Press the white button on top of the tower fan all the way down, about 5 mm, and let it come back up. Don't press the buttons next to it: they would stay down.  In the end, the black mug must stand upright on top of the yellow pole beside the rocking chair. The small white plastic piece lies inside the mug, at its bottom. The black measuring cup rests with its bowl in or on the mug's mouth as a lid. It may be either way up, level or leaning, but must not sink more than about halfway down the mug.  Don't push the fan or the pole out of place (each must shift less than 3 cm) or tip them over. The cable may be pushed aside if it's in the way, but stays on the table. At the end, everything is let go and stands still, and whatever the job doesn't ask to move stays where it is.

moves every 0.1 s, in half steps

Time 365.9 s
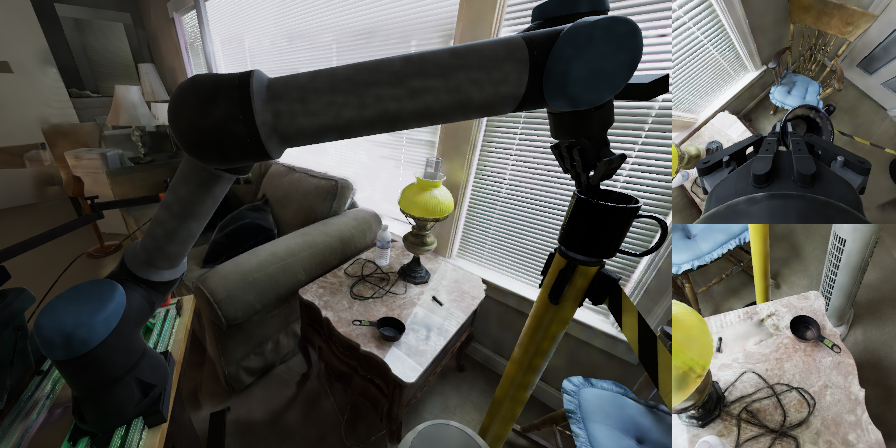C526 R608541363545589498496499400008

R503522499
R501516498
R501514498
R501512498
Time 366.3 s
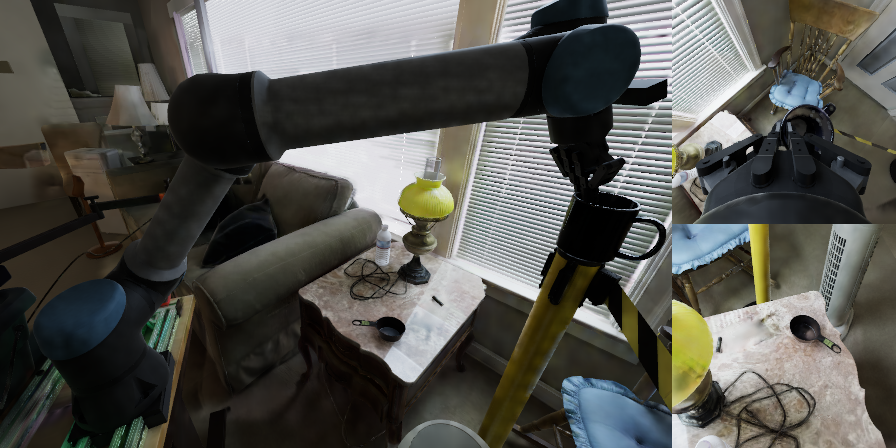C526 R608543363545589498496499400008

R501510498
R501508498
R501506498
R500504500
R500504500
R500504500
R500504500
R500504500
R500504500
R500504500
R500504500
R500504500
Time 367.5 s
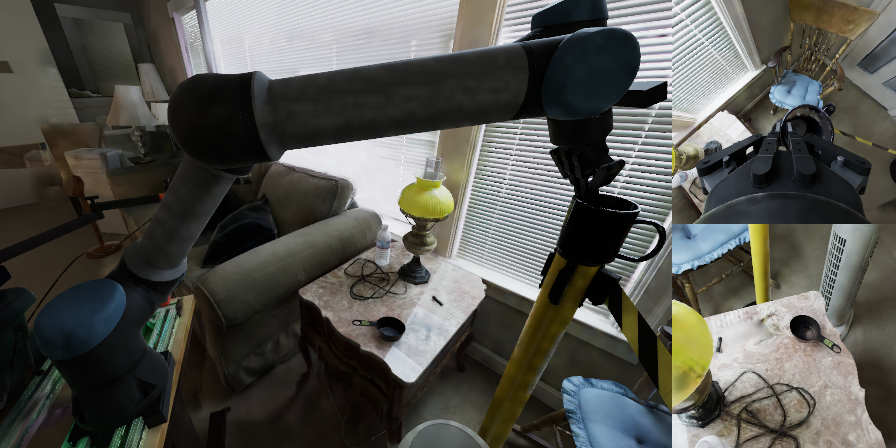C526 R608543362545589498496499400008

R500504500502502501534
R500504500502502501534
R500504500502500501534
R500504500500500500534
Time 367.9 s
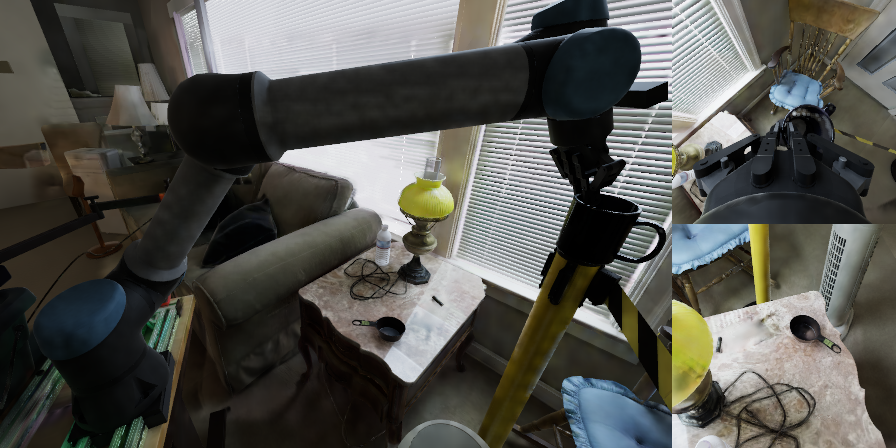C526 R608543362545589498496500400021

R500504500500500500529
R500502500500500500514
hold
hold
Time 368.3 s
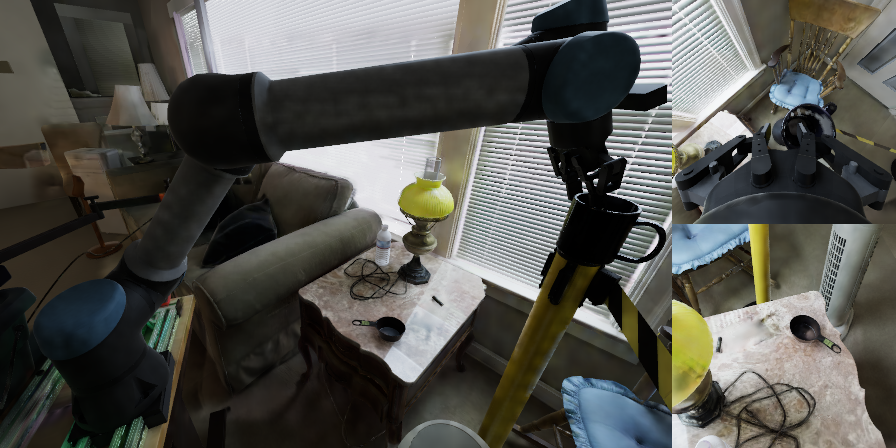C526 R608544362545589498496500400042

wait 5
R491478501
R482460502
R461434507
R442408513
R410422544
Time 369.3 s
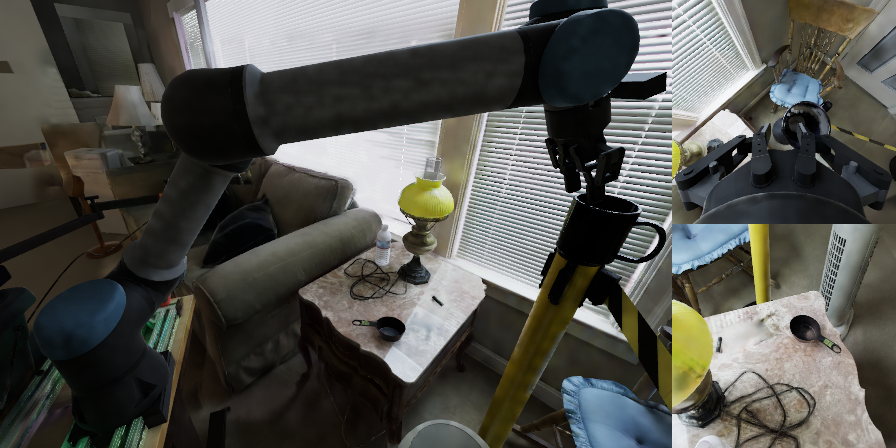C526 R605539363544590498496500400042

R380444573
R363506589500502500500
R357560595499504502500
R359608589499506502500
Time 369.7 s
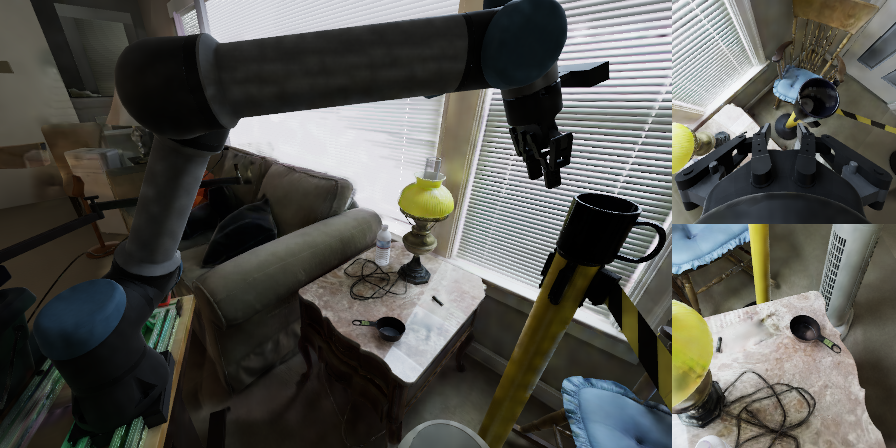C526 R591539372544590498495500400042

R364642582501508503500
R368660577501508503500
R370672572501508504500
R370676570501508504500
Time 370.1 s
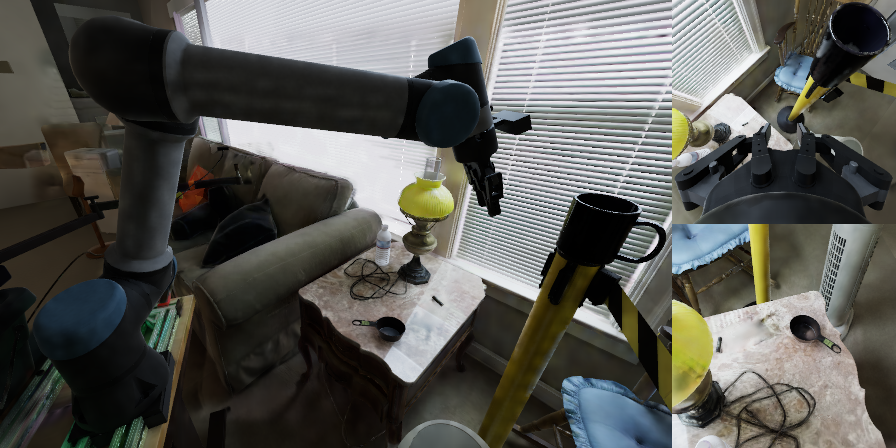C526 R578555380542591497492500400042

R371678568501508504500
R373678569501508504500
R373680569501508504500
R373680569501508504500
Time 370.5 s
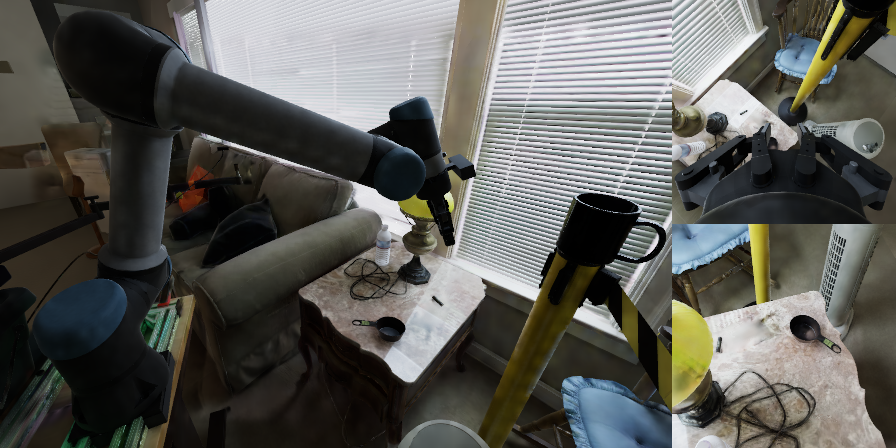C526 R561580390540592495488500401042

R373680569501508504500
R375680567501508504500
R375682567501508504500
R375686567501508504500
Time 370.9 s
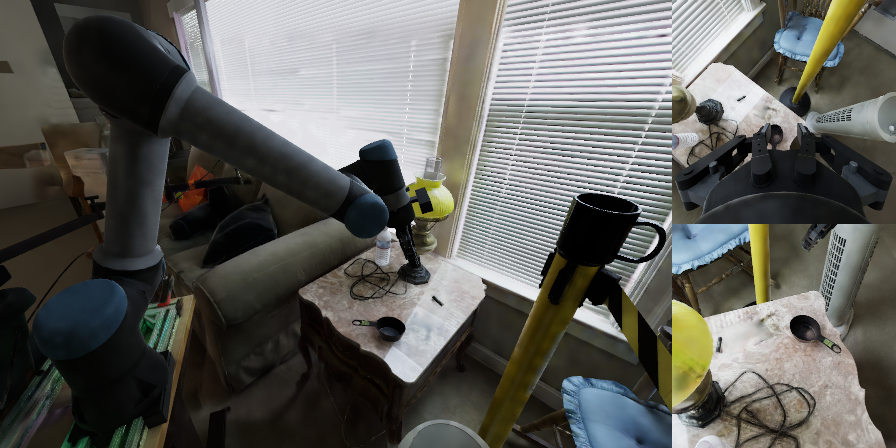C526 R546602398538592494485500401042

R375686567501508504500
R375688567500510506500
R375688567500510506500
R376690566500510506500
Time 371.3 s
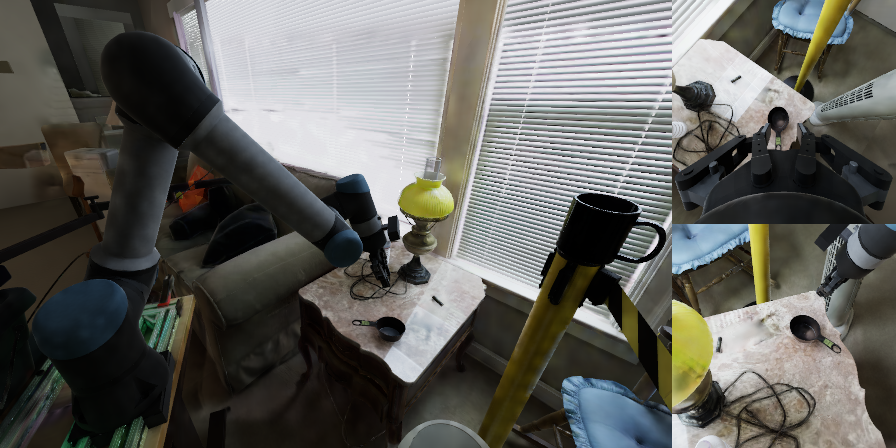C526 R532624406536593493481500402042

R378690566500508506500
R404682552501506504500
R432674539501504504500
R464642523
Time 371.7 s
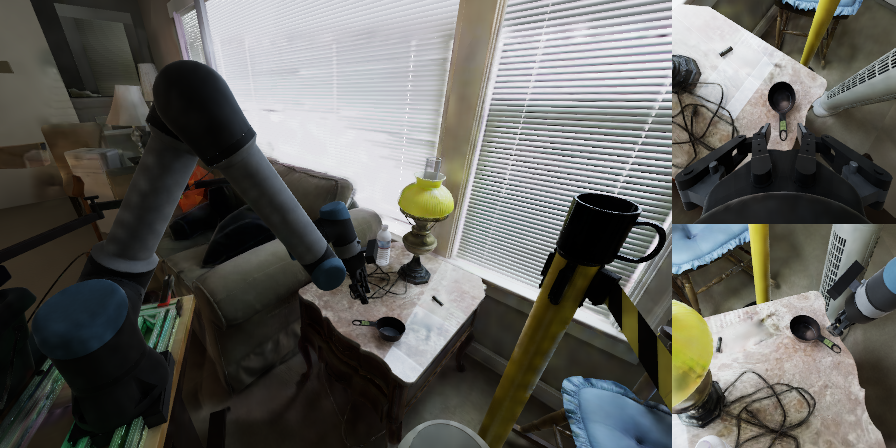C526 R521646413533594492478500402042

R485612512
R496574505
R499544502
R501524503
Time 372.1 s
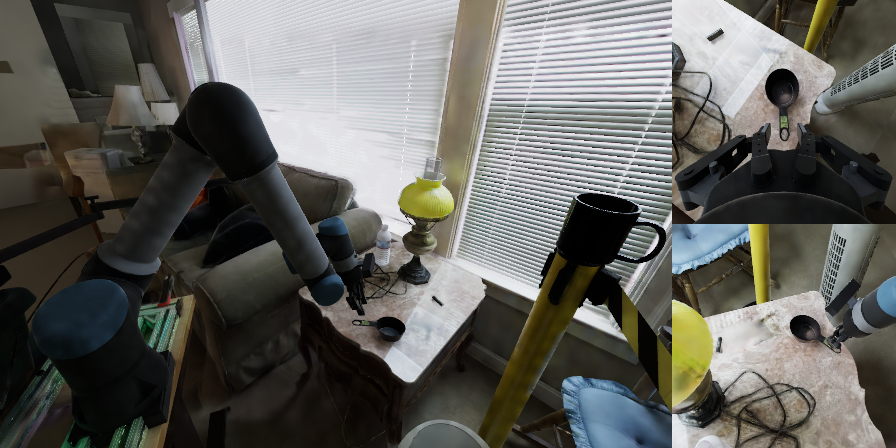C526 R519657413533594492478500403042

R499512502
R499506502
R499502502
hold
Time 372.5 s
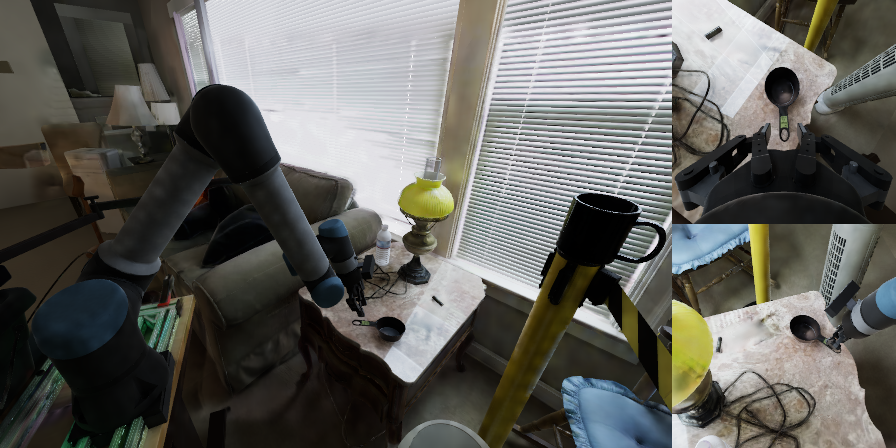C526 R519658414533594492478500403042

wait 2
R507512498
R512528496500496500500
R521550495500494500500
R527568491500490500500
R529574491500492500500
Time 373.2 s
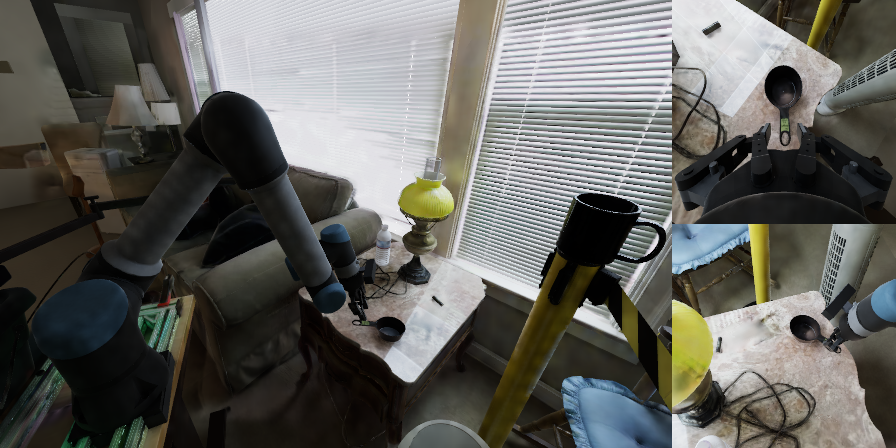C526 R521662413533594493479500402042

R527572491500492500500
R524562492
R520554492
R515538495
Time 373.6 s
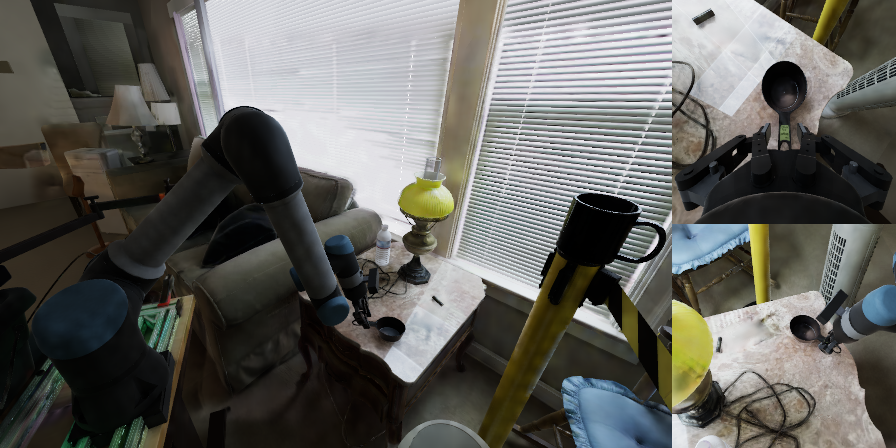C526 R524671413533594494482500402042

R510524495
R506514496
R503506497
R503504497
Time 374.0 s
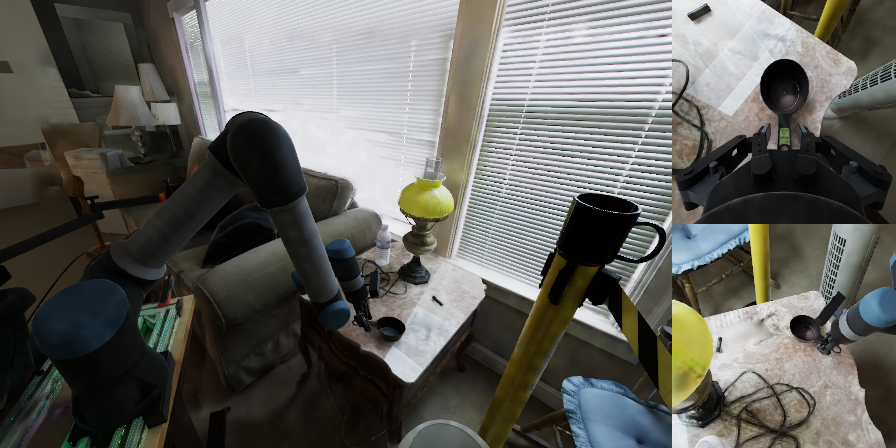C526 R525673412533594494483500402042

hold
hold
hold
hold
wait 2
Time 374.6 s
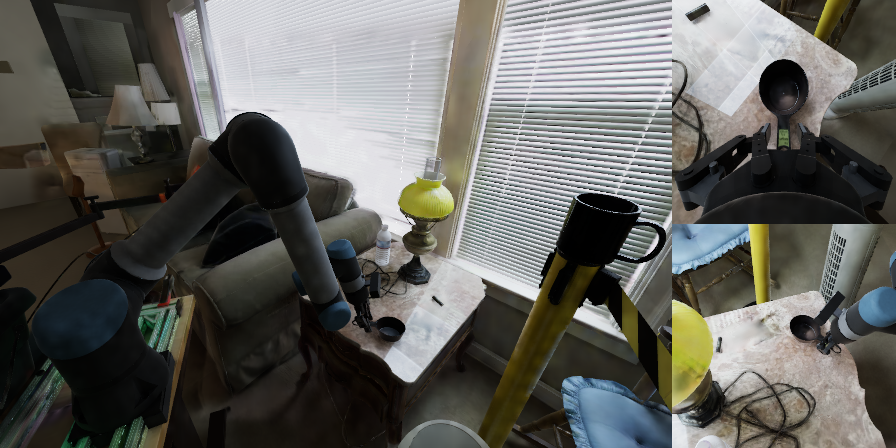C526 R525673412533594494483500402042

R497498501500500500460
R498498499500500500460
R498498499500500500460
hold
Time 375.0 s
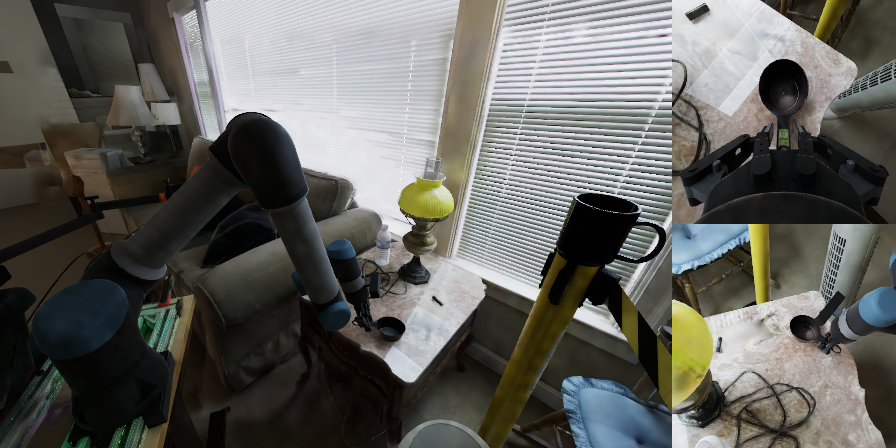C526 R525674412533594494483500402026

R500498500500500500466
R499498502500500500481
R499498502500500500482
R500498500500500500482
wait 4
R502480501
R502462501
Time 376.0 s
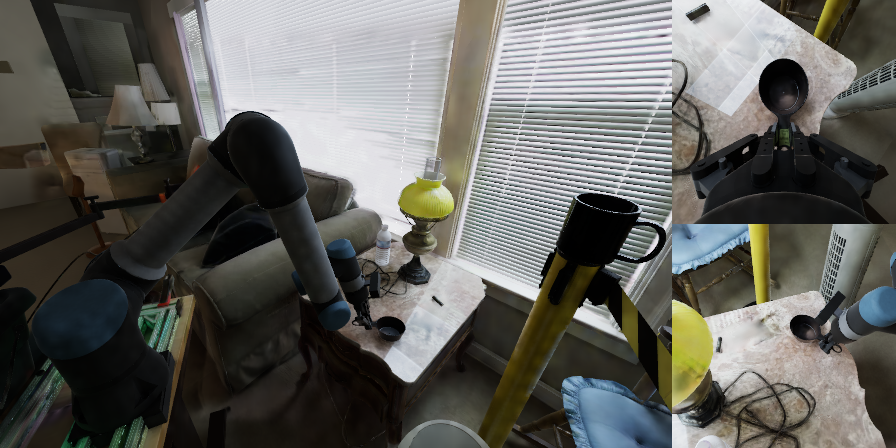C526 R525673412533594494483500402018

R505422498
R508388495
R521352484
R531328473500498500490
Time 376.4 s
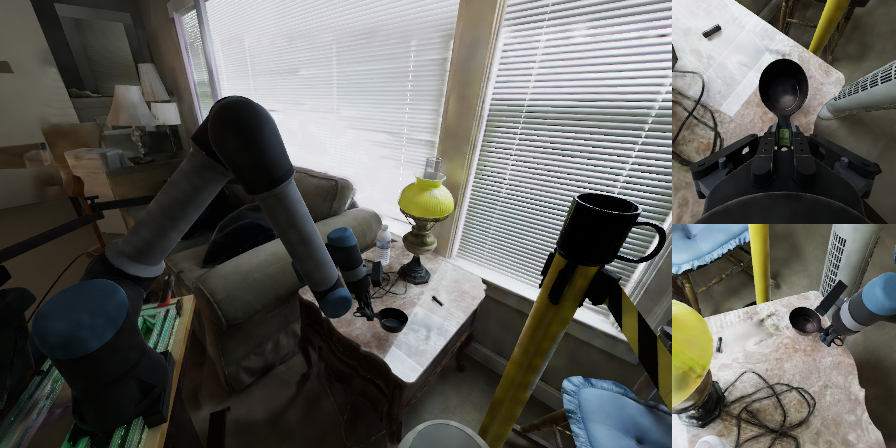C526 R526661412533594494483500402018

R544312461500496500490
R554304451
R562300446500494500490
R567296444500494500490
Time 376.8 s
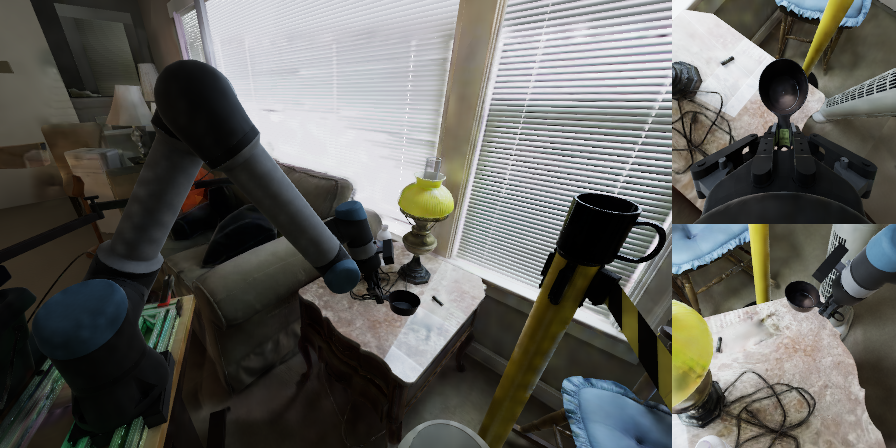C526 R531641407533594494484500401018

R570296442501492498490
R570294442501492498490
R571294441501492498490
R571294441500492500490
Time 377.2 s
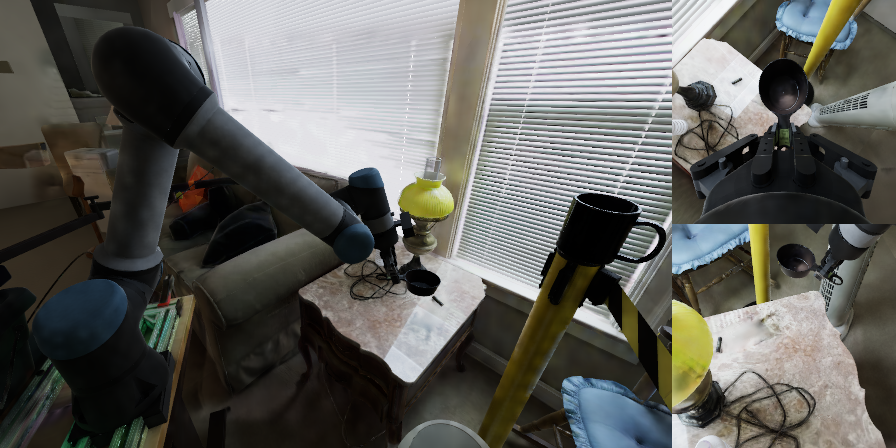C526 R540614400533594496487500401018

R571294441500494500490
R571294441500494500490
R571292441500494500490
R571292441500494500490
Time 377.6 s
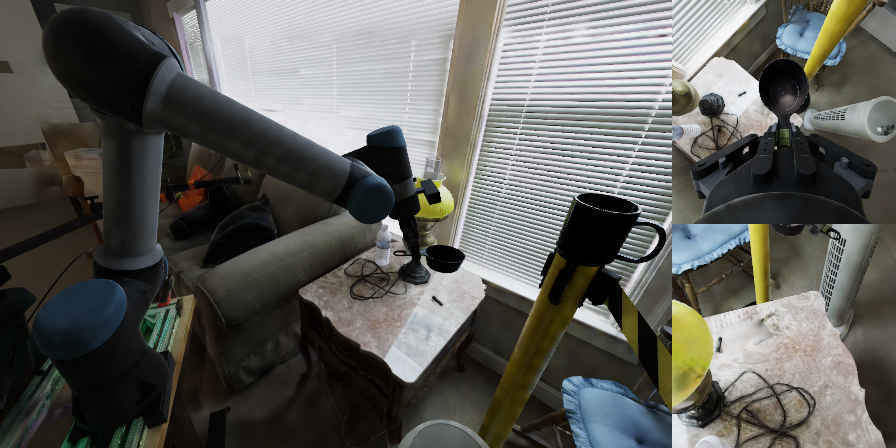C526 R549590393533594496490500400018

R571292441500492500490
R571292441501492498490
R569294440501492498490
R568294437501494498490
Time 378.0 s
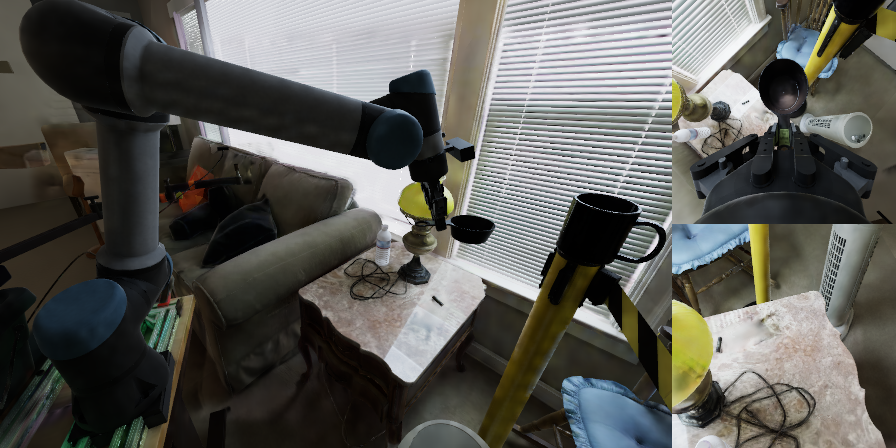C526 R557565386533594498493500400018

R566296430
R564296423500496500490
R557316421
R550334420
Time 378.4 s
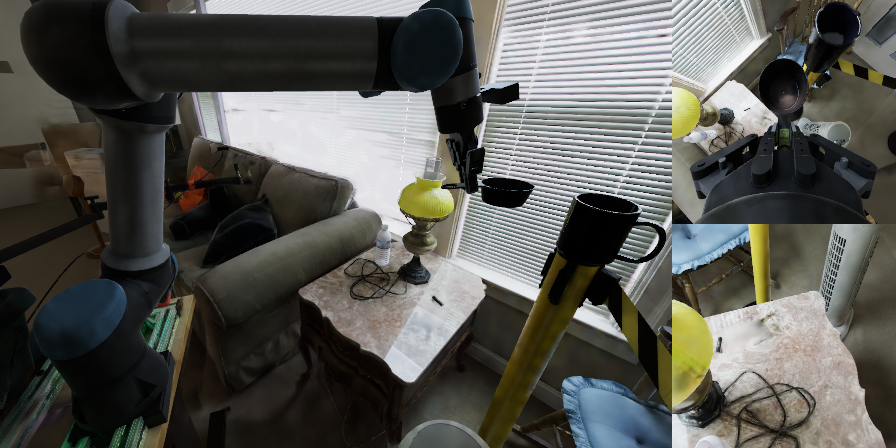C526 R565540378534594498495500400018

R539372433
R531406445
R522442463
R515470478
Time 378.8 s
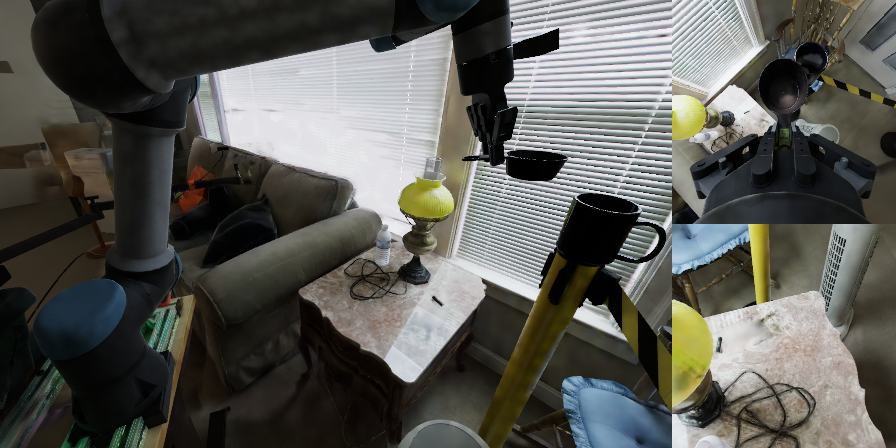C526 R568527371534594498495500400018

R511488487
R509498493
R508504496
R508506496
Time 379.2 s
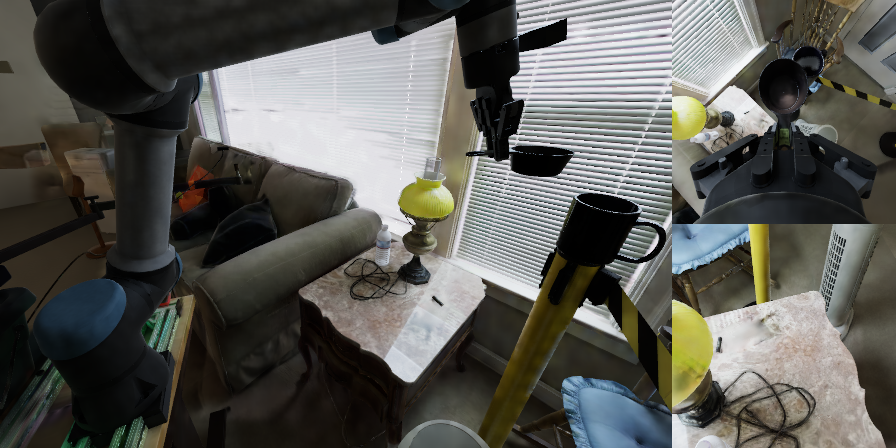C526 R568525370534594498495500400018

R507508498
R505506498
R503504499
hold
